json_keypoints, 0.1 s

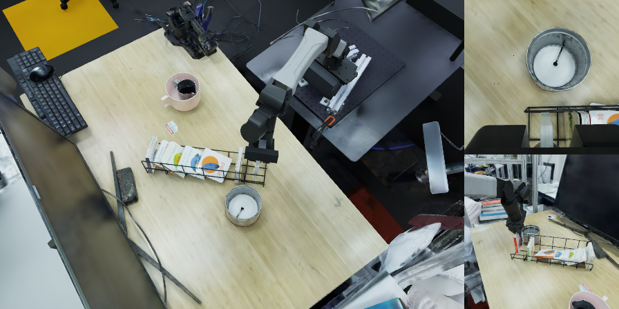R 511 122 131, 38 27 -88, 64 -77 4, 10. Camera 942 470 1245, -30 -33 -89, -74 67 0
{"arm": {"points": [465.4, 89.3, 237.4, 501.5, 133.4, 130.7, 520.7, 110.1, 131.9]}}

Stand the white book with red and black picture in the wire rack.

{"arm": {"points": [465.7, 89.9, 224.9, 503.2, 129.2, 117.4, 516.0, 113.8, 118.1]}}
